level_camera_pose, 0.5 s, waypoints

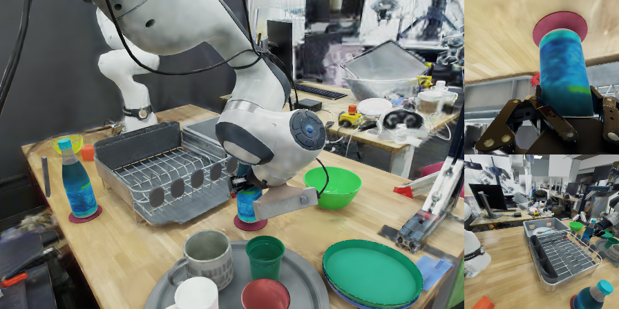R 19 413 680, -27 70 66, -93 -3 -36, 66. Camera 515, -2 42 91, 100 6 0
R505603420473570566407497464066

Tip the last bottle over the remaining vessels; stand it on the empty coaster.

R504604419473570566407497465088
